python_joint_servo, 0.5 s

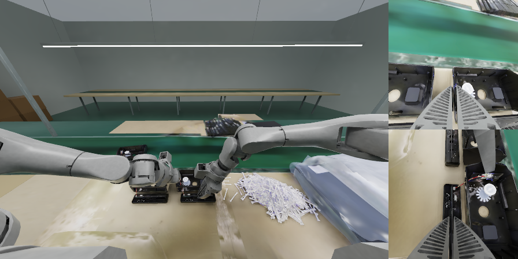R joints 13 -52 -100 -132 58 -58 15, 230 -5 35, 6 37 -93, 100 1 7, 5. L joints -26 69 134 -146 -115 -11 58, 314 121 65, 57 -16 -81, -3 -98 18, 6. Base. Camera -122 25 595, 89 0 -46, -1 -100 0
right.servo_j([0.221, -0.907, -1.750, -2.310, 1.007, -1.011, 0.258])
right.gripper.move(0.005)
left.servo_j([-0.458, 1.198, 2.340, -2.555, -2.011, -0.196, 1.018])
left.gripper.move(0.006)
base.move(0.000, 0.000, 0.000)

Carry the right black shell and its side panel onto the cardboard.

right.servo_j([0.221, -0.904, -1.751, -2.307, 1.007, -1.005, 0.257])
right.gripper.move(0.000)
left.servo_j([-0.470, 1.192, 2.350, -2.550, -2.011, -0.199, 1.014])
left.gripper.move(0.000)
base.move(0.000, 0.000, -0.001)
